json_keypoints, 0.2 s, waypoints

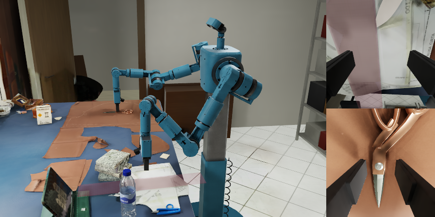R 632 -504 31, 0 0 -100, -8 100 0, 38. L 466 437 81, 2 4 -100, 2 -100 -4, 72. Camera 525 1776 858, -10 -93 -34, -99 11 0
{"right": {"points": [632.6, -504.3, 150.6, 634.4, -533.0, 30.5, 629.9, -475.0, 30.7]}, "left": {"points": [464.4, 431.8, 200.9, 467.4, 390.6, 79.1, 465.1, 482.5, 82.8]}}

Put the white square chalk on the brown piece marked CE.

{"right": {"points": [625.3, -504.6, 188.2, 627.6, -542.8, 68.1, 621.8, -465.8, 68.4]}, "left": {"points": [464.4, 431.9, 200.9, 467.3, 390.7, 79.2, 465.2, 482.6, 82.8]}}
